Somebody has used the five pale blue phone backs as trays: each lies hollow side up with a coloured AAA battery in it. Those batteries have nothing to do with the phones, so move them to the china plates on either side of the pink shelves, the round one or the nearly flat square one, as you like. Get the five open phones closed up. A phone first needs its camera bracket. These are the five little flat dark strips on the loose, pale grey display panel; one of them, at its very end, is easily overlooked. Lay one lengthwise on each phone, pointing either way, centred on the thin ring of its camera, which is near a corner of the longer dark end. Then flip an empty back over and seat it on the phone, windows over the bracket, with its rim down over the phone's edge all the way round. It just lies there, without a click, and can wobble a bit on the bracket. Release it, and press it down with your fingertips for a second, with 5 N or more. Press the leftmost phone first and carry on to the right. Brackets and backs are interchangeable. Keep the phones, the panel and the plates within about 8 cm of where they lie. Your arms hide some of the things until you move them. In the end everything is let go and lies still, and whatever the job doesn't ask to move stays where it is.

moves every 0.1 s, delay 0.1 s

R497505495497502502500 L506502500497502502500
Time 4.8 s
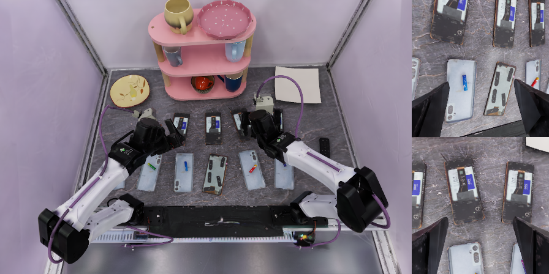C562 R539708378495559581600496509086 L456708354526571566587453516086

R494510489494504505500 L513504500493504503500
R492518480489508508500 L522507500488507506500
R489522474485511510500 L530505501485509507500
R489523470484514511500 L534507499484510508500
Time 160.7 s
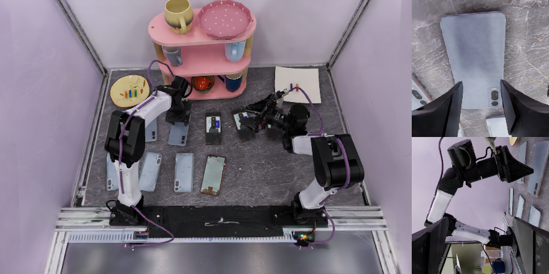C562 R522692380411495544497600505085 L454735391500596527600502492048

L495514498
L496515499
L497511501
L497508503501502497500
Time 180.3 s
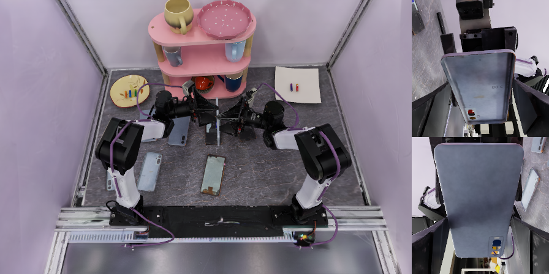C562 R500691371402494517495600505080 L502699377599503515502400501084

hold
hold
hold
R512501501 L487500499
R525501503499501500490 L474500499
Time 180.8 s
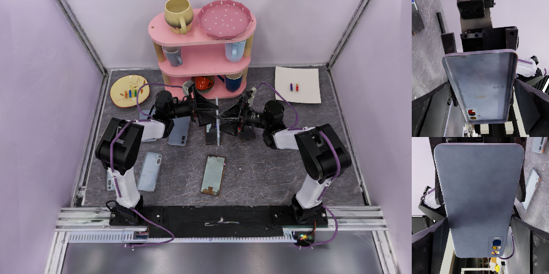C562 R500691371402494517495600504080 L502699377599503515502400501085

R517506516497505497490 L465502506501496502500
R505509528495509494490 L460503516504492504500
R489512530493510492490 L465502520506491505500
R479517535492512488490 L468505521508489507500
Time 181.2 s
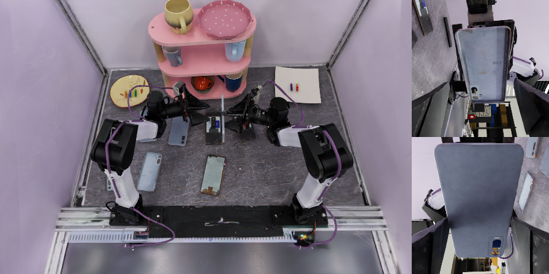C562 R503691377402497521498600503080 L491700382597505523505400503085

R475528536490514485490 L468509523507487509500
R478535532488514485490 L472509522507488509500
R480541529488514483490 L469511524507486511500
R482543527489514480490 L467513526507485513500
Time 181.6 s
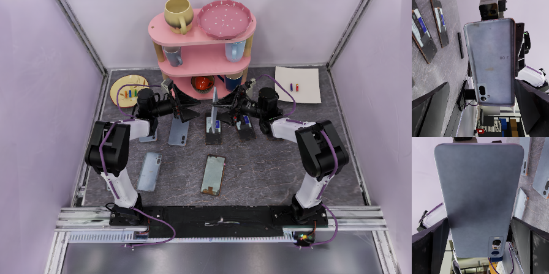C562 R496694386405509530509600498080 L483703388593511535512401500085

R485537523491512482490 L470511523506487512500
R485536519492511481490 L466511523506486513500
R487539517493511479490 L464511523506486515500
R489538514493509481490 L467508520507488514500
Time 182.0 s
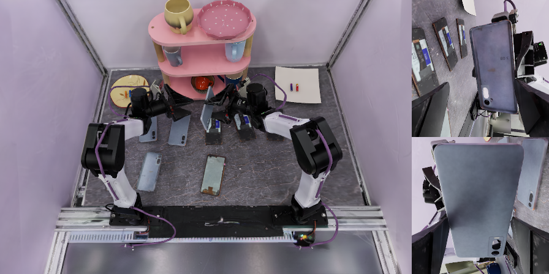C562 R490701393411525538523597491080 L473709394586521547523403501085

R490538512494508479490 L463508520507488515500
R492539510494508477490 L461508519507488517500
R494535509495507479490 L464506517506490515500
R495534507496506478490 L461506515505490517500
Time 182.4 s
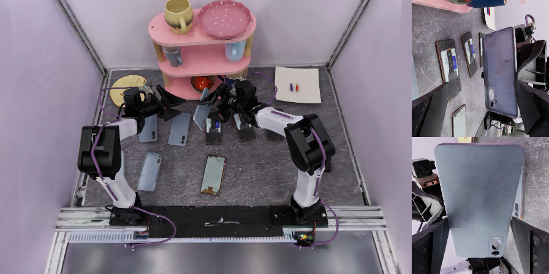C562 R485707396419541541539591487080 L462715398576532557536407503085

R498536505495506477490 L459507513505491518500
R500534504496505479490 L462506511504492517500
R500534502496504478490 L459507508503492518500
R502534500496504477490 L457509505502492519500
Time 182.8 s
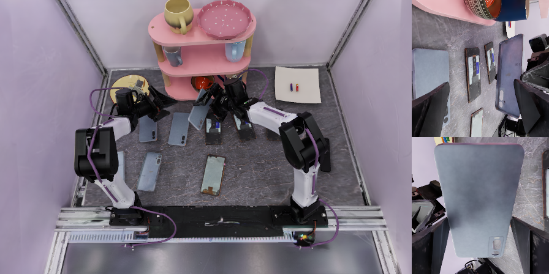C562 R483712398428555543553583484080 L451719400565542563549413507085

R502531500497503478490 L460507504502494518500
R504530498497503477490 L457507501501494519500
R506530497497502476490 L456507499500495520500
R507528497497502477490 L459506497500496519500
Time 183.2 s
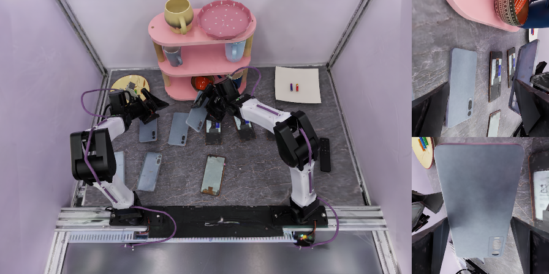C562 R481717399439567543567572483080 L438724398553553566561422514085

R508527496497501477490 L457506494499497520500
R511527494497501475490 L456506490497498520500
R511526494498501477490 L459505490497498519500
R512524493498500476490 L458505486496499519500
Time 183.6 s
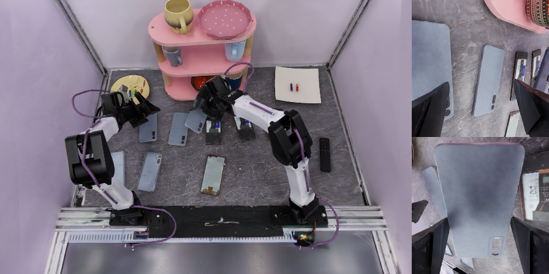C562 R481720399451576542578560484080 L426727395540564565572434520085

R514524491498499475490 L459505482495500519500
R515522493498499476490 L461504482495501518500
R516521492498499475490 L460503479493501518500
R518520490498498475490 L460503476492502518500
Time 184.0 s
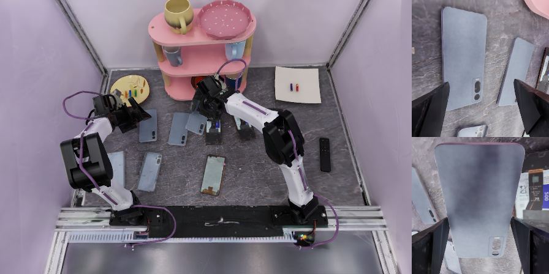C562 R481722397463583541588546486080 L414730388529574560581447526085

R518520490498499476490 L463502476492503517500
R520518489498498475490 L463502472491504517500
R521517489498498474490 L464501469490505517500
R521515490499497475490 L467500469490505516500
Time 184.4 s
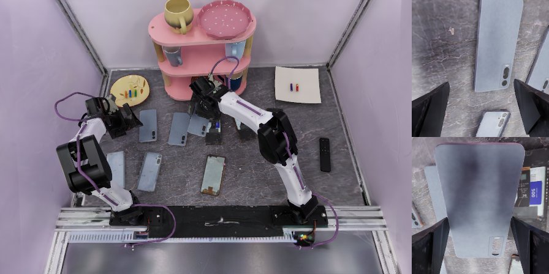C562 R483723396476589539595531489080 L404732379518583552588462529085

R523515488499497474490 L467499466489505515500
R525514487499496473490 L468498464487506515500
R524512489499496475490 L471498465488506513500
R524511489499496474490 L472497462486507513500
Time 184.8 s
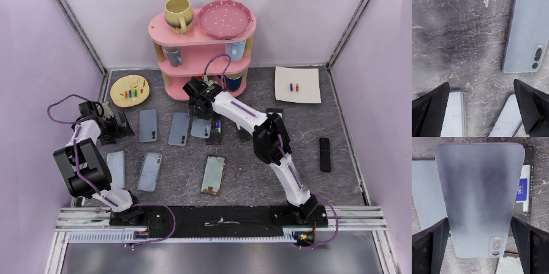C562 R485724394489591539599514495080 L395733369509591541593477530085

R526510488498495473490 L474497460485508512500
R525510489499496474490 L476496462486508511500
R526516490498496477490 L480499465487508510500
R526520491497496479490 L484502469488507509500
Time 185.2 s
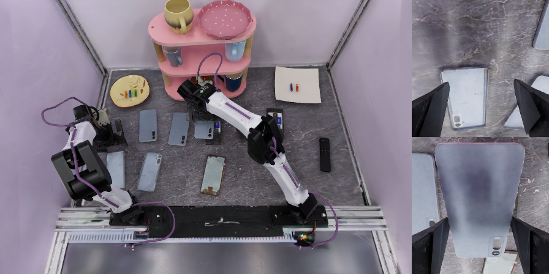C562 R488725391501592538600499501080 L388733358502596529596490527085

R523520494497497483490 L489503475490506507500
R520524497497498487490 L494508480492504506500
R517524499497500490490 L498511483493503504500
R516524500497500492490 L499512486495502503500
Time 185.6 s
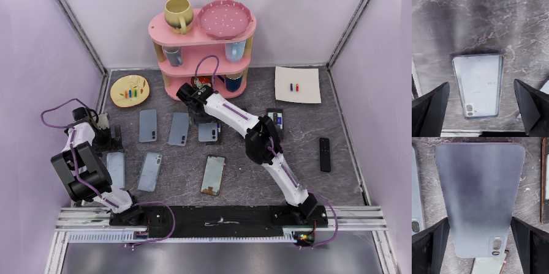C562 R490727390506593536600492505080 L386734353497598521597498523085

R514525499497501493490 L499509492497502503500
R514526500496501494490 L499508496499502503500
R514526500495501495490 L499508498499502503500
R514525501495502496490 L498506498
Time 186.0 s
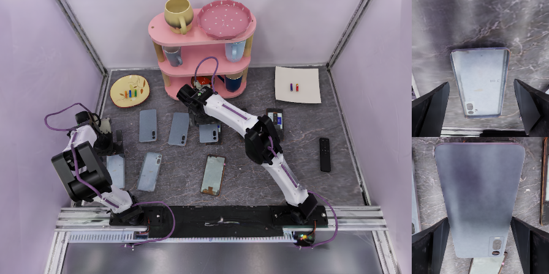C562 R491730390506593535599491506080 L386737350495598518597500523085

R514525500495502496490 L499505499
R513524499495502496490 L500505500
R512523498496501496490 L500505499
R511523497496501496490 L501504499
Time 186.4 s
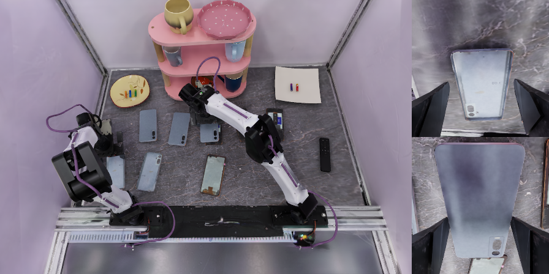C562 R491731391505594533600493506080 L386738350494598518597501523085

R511521497497501495490 L501503500
R511517498497502495490 L501502500
R511515499498502495490
R511515498497502495490 L501502499
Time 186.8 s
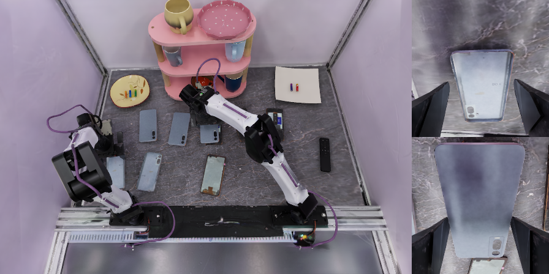C562 R491733391505594533599493507080 L386739350494598519597502523085

R511515498498502495490 L501502499
R511514498498502495490
R510511498498502496490
R507506500500501497490
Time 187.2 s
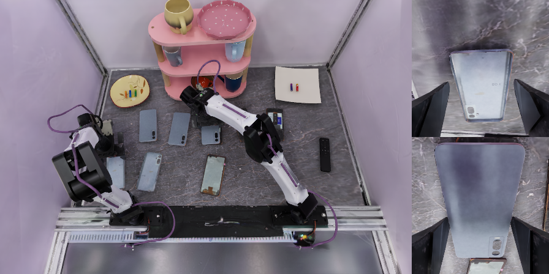C562 R493736390507595530599490507080 L386739350494598518598502522085

R504501501
R503499501
R501497502
R500497501
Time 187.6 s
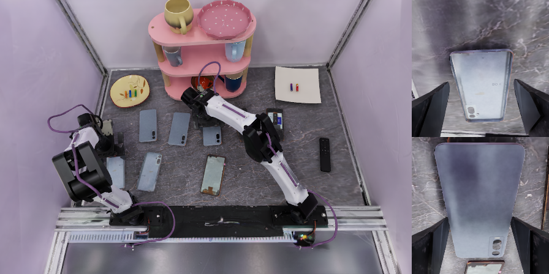C562 R495737390510595530599488506080 L386739350494598518598502522085

R499497501
R499497500
R499498500
R499498500
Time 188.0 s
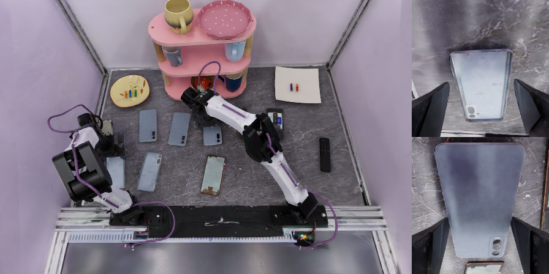C562 R495737390510595531599488506080 L386739350494598518598502522085

R499498500
R498498500
R498498500
R498498500
R498498500
R498498500
R499498500
R499498500
R499498500
R499498500
R499498500
R499501500499501502490 L500502499499499499500
R499503500499501503490 L501504499499498499500
R499506501498501504490 L502506498498498498500
R500507501497500504490 L502506498498498498500
R500504503497500505490 L502507497497498498500
R501504504496500505490 L502507497497498498500
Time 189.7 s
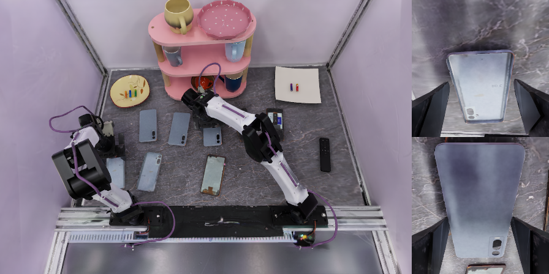C562 R495739390509595530599489505080 L386741349496599515598501522085

R501503503496500504490 L501506498498498498500
R500502501497499503490 L501504498
R499501500497499503490 L501502499
R498501499497498503490
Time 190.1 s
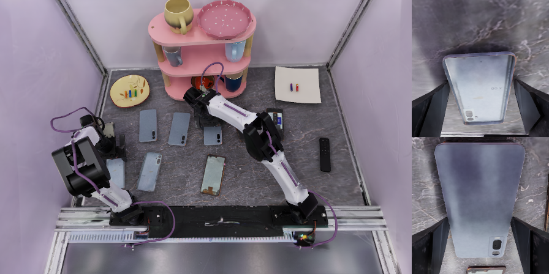C562 R495740391508595529600491504080 L387743348497599513598500522085

R499501499498498502490
R499501500498498502490
hold
hold
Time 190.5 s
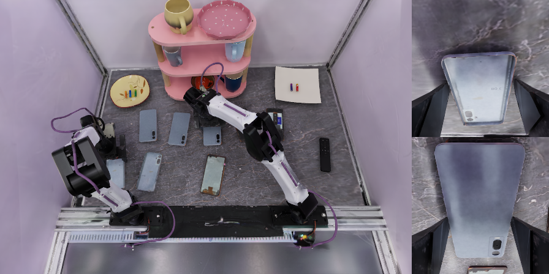C562 R495740391506596527600493505080 L387743348497599513598500522085

hold
hold
hold
hold
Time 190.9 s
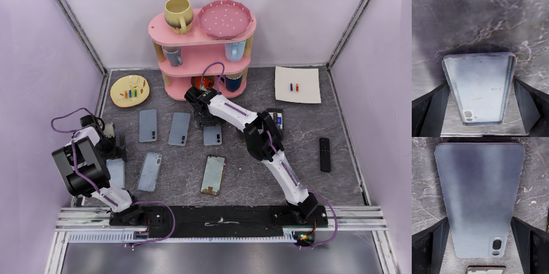C562 R495740391505596527600493506080 L387743348496599513597500523085

R501501501499500500490 L501499500499500499482
R503502502 L501499500499500499482
R504502504499500501490 L501499500499500499487
R505502505499501501490 L500499501500500500489
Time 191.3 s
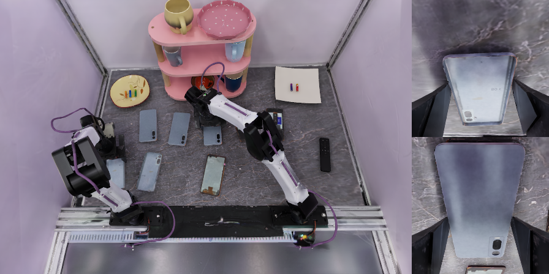C562 R495740391505596526600494506080 L387743348496599513597500523080

R504503504498500502490 L499490501500501500489
R503503502 L499480501500501500489
R501504501498500503490 L499470501
R501504500498500503490 L499464503
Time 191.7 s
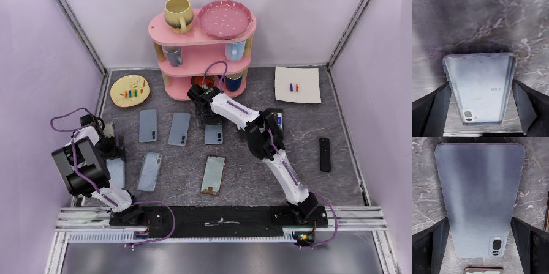C562 R496741392503597525600496506080 L387741348497599512597500523080

R501503500498500503490 L499465502
R501500501499500503490 L500469500
R501499501 L501474498
R501498501500500502490 L501478497
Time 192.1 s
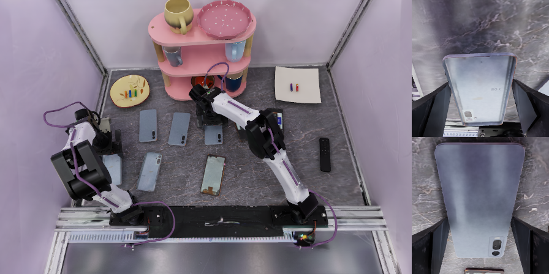C562 R496742392500597522600499506080 L386733349497599512597500523080

R501498501 L501479498
R501498501499500502490 L500480499
R501498501 L500480501
R501498501 L500481501503501501490
